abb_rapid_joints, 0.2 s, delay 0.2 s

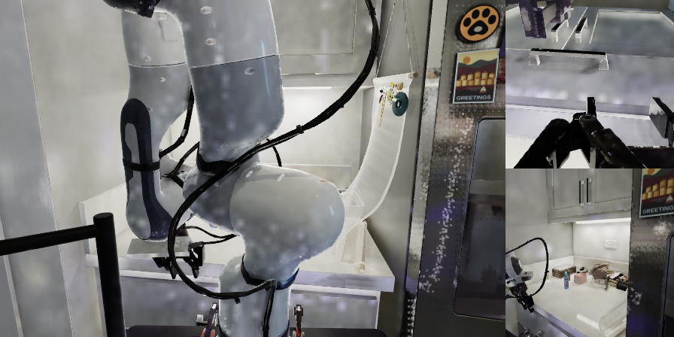R joints -38 -14 80 -171 -16 173 63, 288 181 -16, 24 -14 -96, 13 99 -11, 56. Camera -408 3 414, 98 0 -21, 0 -100 0
MoveAbsJ [-38.5,-13.6,80.1,-170.7,-16.5,172.6,63.2], vmax, fine, tool0;
g_MoveTo 55.9;

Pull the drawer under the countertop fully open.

MoveAbsJ [-75.7,-27.3,121.5,-169.6,-16.7,190.5,71.7], vmax, fine, tool0;
g_MoveTo 56.3;
